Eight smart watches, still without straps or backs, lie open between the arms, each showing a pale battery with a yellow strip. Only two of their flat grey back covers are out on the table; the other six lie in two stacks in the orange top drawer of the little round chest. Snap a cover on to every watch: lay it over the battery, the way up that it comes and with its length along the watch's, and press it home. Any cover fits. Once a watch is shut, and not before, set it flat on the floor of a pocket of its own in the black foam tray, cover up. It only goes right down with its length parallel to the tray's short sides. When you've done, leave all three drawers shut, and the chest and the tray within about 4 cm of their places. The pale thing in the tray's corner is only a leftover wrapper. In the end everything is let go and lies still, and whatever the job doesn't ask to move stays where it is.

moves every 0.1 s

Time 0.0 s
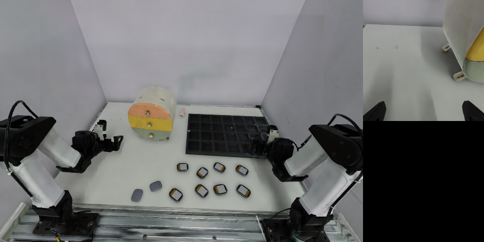C541 R604648392508537593401491512095 L414650396522535591598492480096

L506499495498503503468
L513497489497505506468
L517496485495507509479
L520493482496509512500
L523502477491511512500
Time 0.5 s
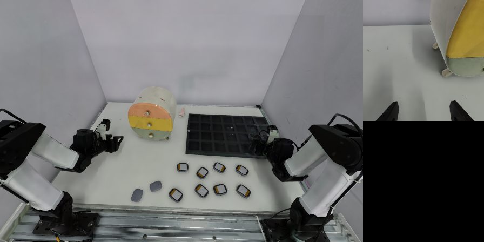C541 R604648392508537593401491512095 L420646392527538588596496472065

L527510471487513511500
L523514474487511509500
L525514473486512509500
L526513472486512509500
L523507478489511508500
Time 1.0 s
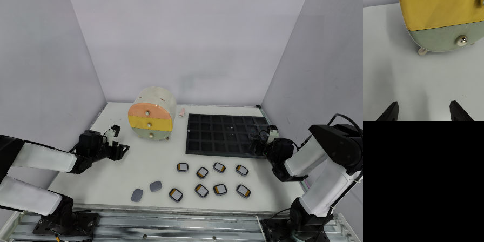C541 R604648392508537593401491512095 L431651380537554575590499457065

L527501479490512508500
L527500479490512508500
L524499482492511507500
L527499479491512508500
L527500477491512509500
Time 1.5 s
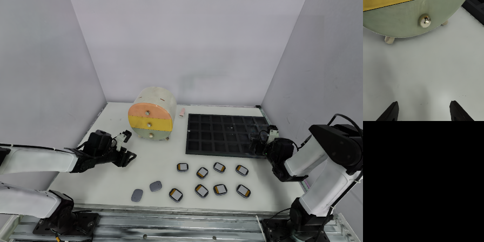C541 R604648392508537593401491512095 L442653371543567561583499444065

L524497482492511508500
L526497479492512509500
L526499478492512509500
L523499481493510508500
L526501478492511510500
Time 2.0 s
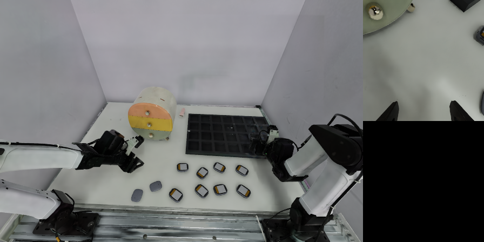C541 R604648392508537593401491512095 L452653363545575548573500431065

L526504477491511511500
L522502482492509510500
L525501479492510510500
L525502477492510511500
L522501481493508510500
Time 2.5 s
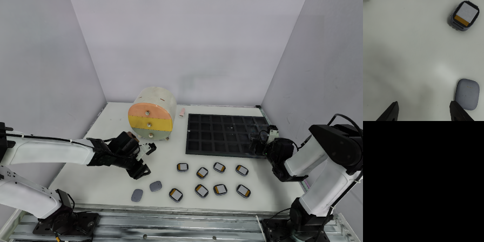C541 R604648392508537593401491512095 L464655353542585531560500420065

L525501477493510511500
L524501476493510512500
L521500481494508511500
L522504480494509511500
L518508481495508511500
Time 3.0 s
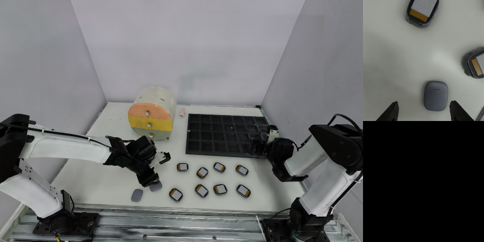C541 R604648392508537593401491512095 L474657344535592519547500412065

L518509482495508511500
L512506487497505508500
L507507493498503505500
L501509500
L500512503
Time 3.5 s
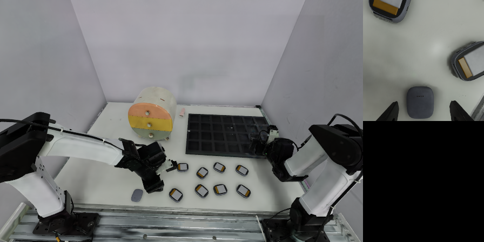C541 R604648392508537593401491512095 L478661339529595513540500409065

L501512503
L501510503
L500511503
L498512502
L497513502
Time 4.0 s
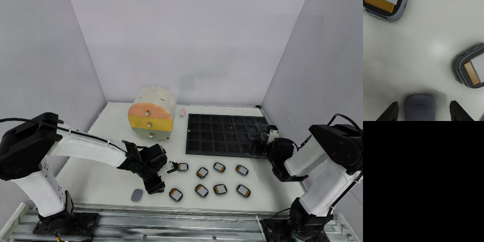C541 R604648392508537593401491512095 L479664339529595513540500409065

L497512502
L498509502
L498506502
L498505502
L497504501
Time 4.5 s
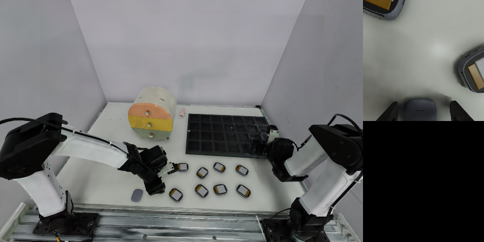C541 R604648392508537593401491512095 L479666339530595513540500408065

L496504501
L496504501
L496504501
L497503501
L497503501
L497503500
R490495498495495496471 L499501500
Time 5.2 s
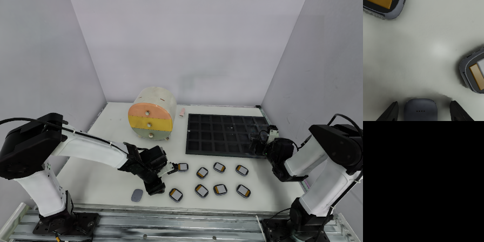C541 R604648392508537592401492512091 L479666340529595514541500409065

R481491496490490491471 L500499500500500500500
R471489494486485492481 L500499500500500500471
R465492494484482494500 L500499500500500500471
R464508490478481495500 L500499499500500500481
R464519485474481496500
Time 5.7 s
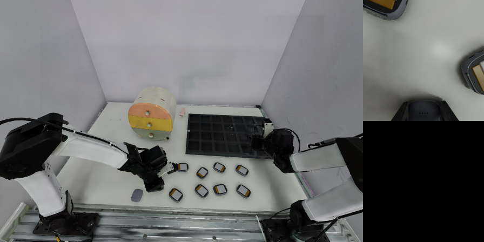C541 R595642392497548588400498497067 L479666340529595514541501409040

R463518484475480496500 L500499498
R463511483477480496500 L500499498
R463508484478480495500 L500499498499500500506
R463506483479480494500 L500498498
R463505483479480494500 L500493499
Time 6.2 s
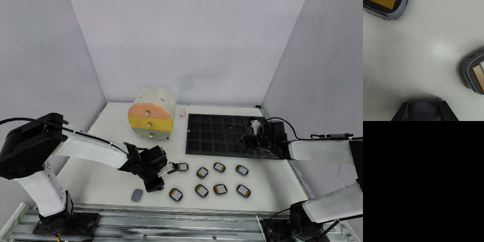C541 R582644390482567572403500475067 L479666340529595514541501409040

R465507482479480493500 L500487499
R467509481479481493500 L508478507500504499500
R469512481479481492500 L518467515501509497500
R476512481483485493500 L522465518502510496500
R477509482484486493500 L531464524502514494500
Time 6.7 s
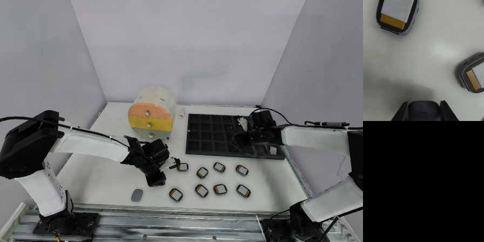C541 R571644387475580554409500458067 L481661343529595514539501408040

R477507483485486492500 L531471524502516495500
R479504486486487493500 L528478521501516497500
R477503486487486493500 L531481524501517496500
R479504484486486492500 L532483524501518496500
R480504484487486492500 L533484524500518495500
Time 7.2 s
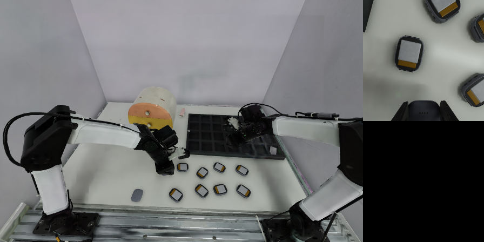C541 R562644385475589538417500444067 L492655353534593509524501403040

R481507485488487492500 L530486522501516495500
R485509485489489493500 L525488517500515495500
R487511486490490493500 L523490513500513495500
R489509488491492494500 L520491512500512495500
R491507490493493495500 L518490511501510496500
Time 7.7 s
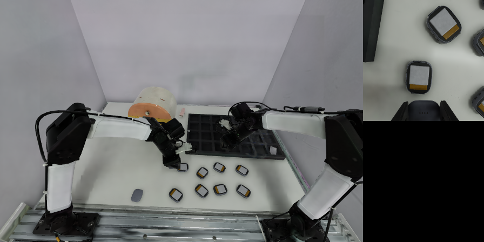C541 R556646382477594527424500435067 L499655359537593504512500401040

R493505491494494496500 L516489509501509496500
R495504492495495497500 L514491507501507496500
R497503493496497497500 L511495504501505496500
R498502494497497498500 L508499503500504496500
R498501495498498498500 L508500503501503496500
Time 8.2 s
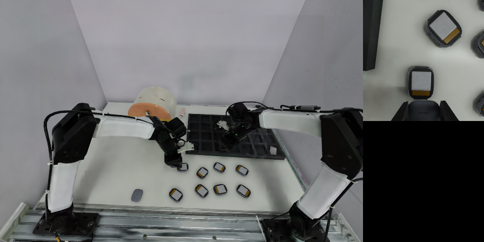C541 R555647381478595523426499433067 L501655360537593503508500400040

R498501495498498499500 L508499503501503496500
R498501496498498499500 L508498503501503496500
R498501496 L507498503501503496500
R499501498 L506498502500503496500
R499501498 L506498502500503496500
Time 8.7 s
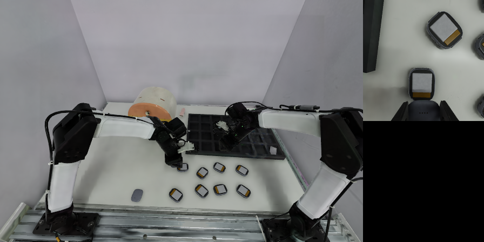C541 R554647380479595522427499432067 L502656361538592503508500400040

L506498502500503497500
L505498502501503497500
L504498501
L504497501
L502497501
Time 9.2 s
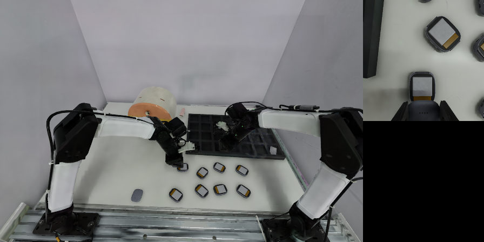C541 R554648380479595521427499432067 L503656361541591502505500400040

L501498501
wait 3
L509502501
L517506502500499500500
L521509503
L522510503
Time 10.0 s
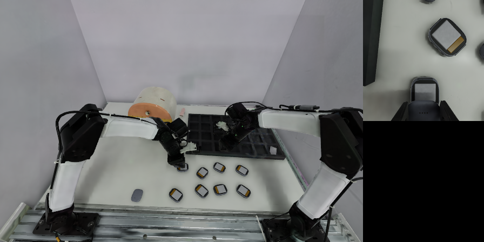C541 R554648380479595521427499432067 L505659363540592501505499400040

L516509502
L512508500
L508510500501498500500
L505514498500498501500
L499521495499498504500
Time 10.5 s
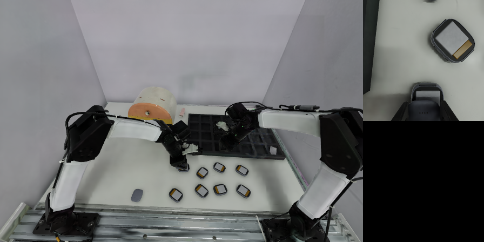C541 R554648380479595521427499432067 L507662363540592501505499400040

L495523493498498506500
L493519492498498506500
L490522490497498507500
L488525489496498508500
L486527488496498509500
L484529487496498510500
L482531486495498511500
L480533485495498512500
L479535485494498513500
L479535485494498513500
L479535484494498513500
L479535485494498513500
L479534485495498513500
L479534485495498513500
L479534485494498513500
L479534485494498513500
L479534485495498513500
L490516493498499506500
L500497501501500500500
L500492500
L501488499
L506483496
L510479494501500499500
L513479494
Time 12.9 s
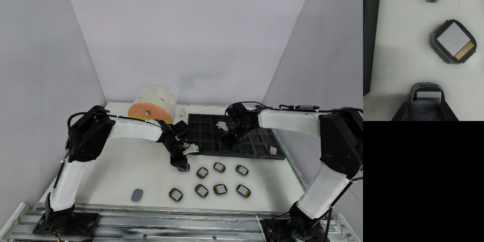C541 R554648380479595521427499432067 L507662363540592501506499400040

L512482495
L511484494
L509486496
L506489497
L504490497
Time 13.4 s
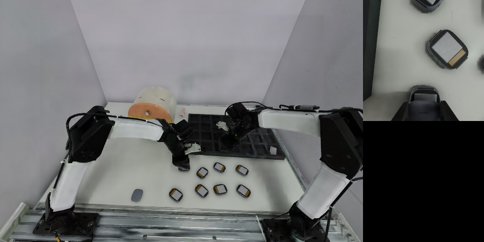C541 R554648380479595521427499432067 L510660362541591501505499400040

L504490498
L504490498
L504491499
L502494499
L500496501
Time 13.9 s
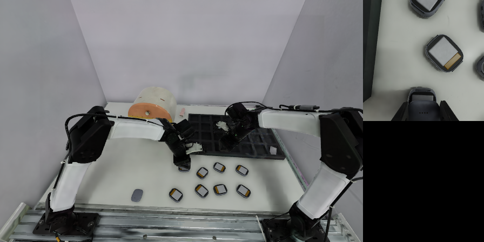C541 R554648380479595521427499432067 L511658361541591501505499400040

L499497502
L499496502
L500496502
L501496501
L501496501
L501496501
L501496501
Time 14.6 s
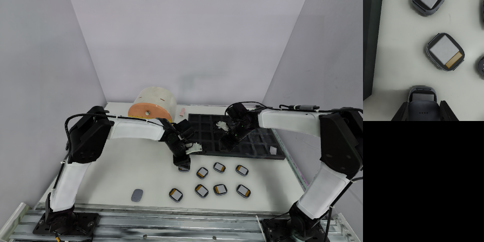C541 R554648380479595521427499432067 L511658362540592502506499400040

L501497500
L501498500
hold
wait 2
L504506499500503500500
L507511499500506500500
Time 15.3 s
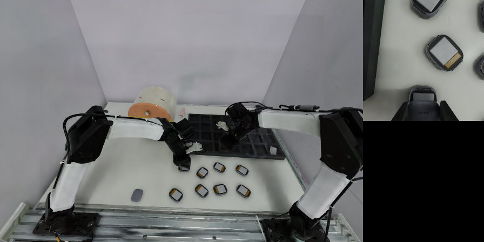C541 R554648380479595521427499432067 L511657362541591502506500400040

L506514499500506500500
L504519499499505500500
L501525497498504501500
L501527496497503502500
L497532494496503503500
